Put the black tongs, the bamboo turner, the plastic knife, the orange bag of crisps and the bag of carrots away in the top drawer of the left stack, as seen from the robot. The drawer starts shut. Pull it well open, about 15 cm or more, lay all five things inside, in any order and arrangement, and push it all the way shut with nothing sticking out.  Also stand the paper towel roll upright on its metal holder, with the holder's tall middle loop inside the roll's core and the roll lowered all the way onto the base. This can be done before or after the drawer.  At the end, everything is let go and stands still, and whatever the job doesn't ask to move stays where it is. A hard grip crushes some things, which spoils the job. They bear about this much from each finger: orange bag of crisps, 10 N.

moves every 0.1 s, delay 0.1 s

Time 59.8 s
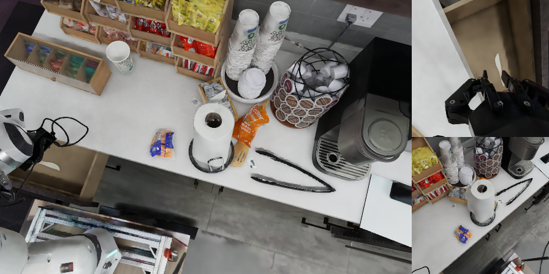C574 R352743308496600499439497421041e397586258

R594460499499514495510
R595468501500511496523
R596473503501509497514
R596479504502510498524
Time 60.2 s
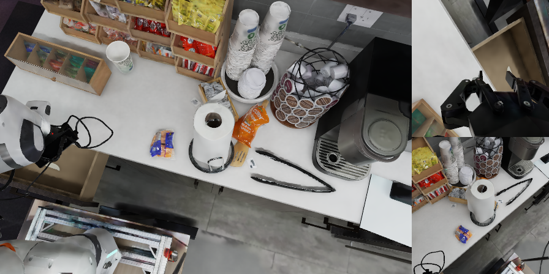C574 R379732309500600496426498433061e402579240

R596482505502512498514
R595484506502515499517
R594486507502517499510
R595487509502521499509
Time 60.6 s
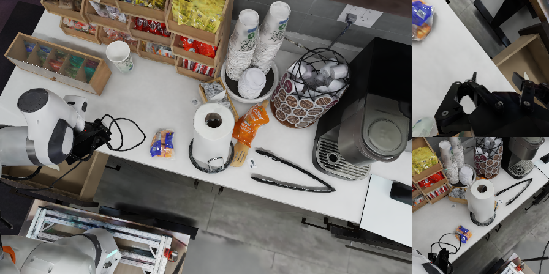C574 R407727311501600497416499445083e405578233

R595488510502523500500
R593489513502526500500
R592490514502527500500
R584496515501527500500
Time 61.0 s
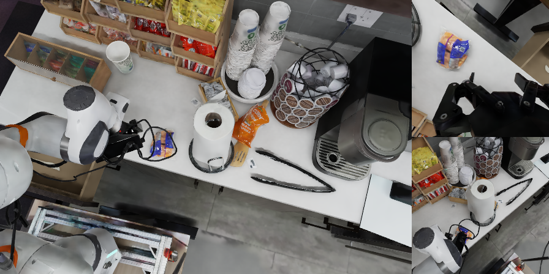C574 R434723313500600499405500469088e410578232

R577502515501527500500
R561512513500524500500
R549518511499521500500
R532524509498514500500
